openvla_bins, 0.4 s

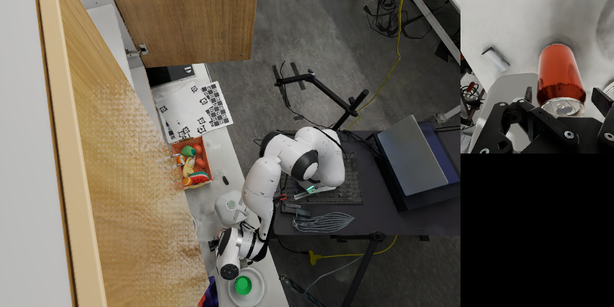R -33 398 1325, -10 -9 99, -96 26 -7, 87. Camera 1474, 0 -33 -94

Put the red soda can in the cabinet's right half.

128 128 130 128 128 128 255
